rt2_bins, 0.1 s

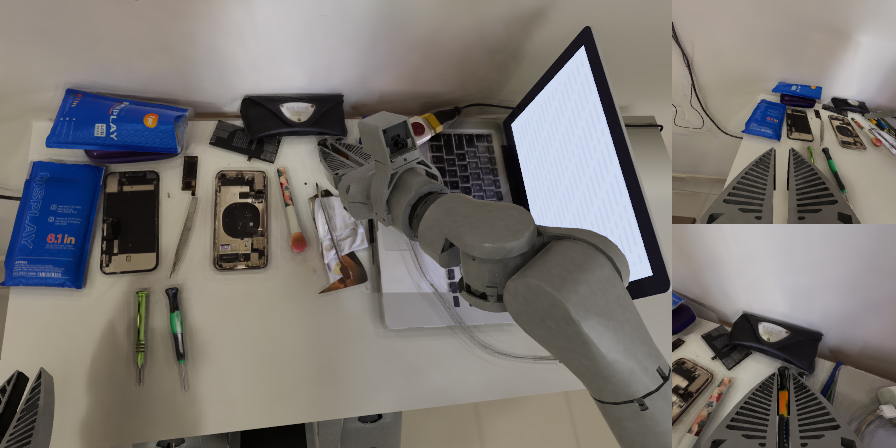R 685 -106 19, 68 30 -67, 40 -92 -1, 13. L 387 240 95, 88 -8 -46, 1 -98 17, 17. Camera 369 -2 609, 32 -16 -93, -10 -99 13

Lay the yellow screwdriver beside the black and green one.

0 127 128 132 127 128 128 255 128 128 128 128 128 128 217
